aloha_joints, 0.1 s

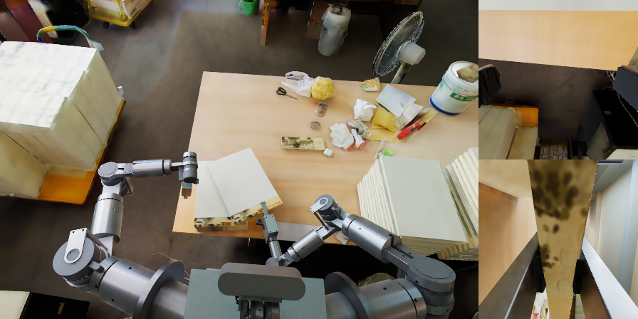R joints -44 99 -36 -76 -26 107 25, 426 -48 155, 96 28 -4, 4 2 100, 14. L joints 10 57 6 -94 -78 99 5, 488 344 169, -2 20 -98, -99 -10 0, 96. Camera -85 42 1425, 52 3 -85, 7 -100 1
[0.177, 0.994, 0.101, -1.641, -1.369, 1.720, 0.079, 1.00, -0.761, 1.725, -0.628, -1.330, -0.460, 1.871, 0.437, 0.15]

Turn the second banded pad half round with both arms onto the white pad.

[0.177, 0.994, 0.101, -1.641, -1.369, 1.720, 0.079, 1.00, -0.727, 1.669, -0.603, -1.442, -0.421, 1.984, 0.420, 0.00]
